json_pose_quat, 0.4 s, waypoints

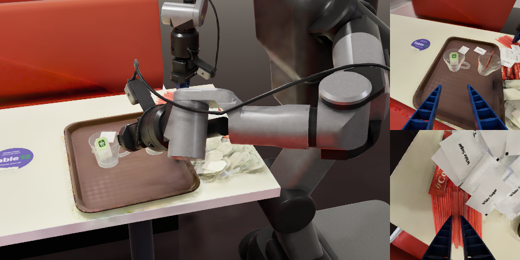R 238 -301 23, 0 0 -100, 71 70 0, 14. L 458 126 169, 30 -79 -53, -93 -36 1, 46. Camera 545 1001 739, -22 -82 -53, -97 26 0
{"right": {"position": [0.238, -0.301, 0.023], "rotation": [0.001, -0.386, -0.922, 0.000], "gripper": 0.014}, "left": {"position": [0.458, 0.126, 0.169], "rotation": [0.278, 0.722, -0.494, 0.397], "gripper": 0.046}}

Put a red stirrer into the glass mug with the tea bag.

{"right": {"position": [0.238, -0.301, 0.024], "gripper": 0.000}, "left": {"rotation": [0.279, 0.721, -0.494, 0.398], "gripper": 0.047}}
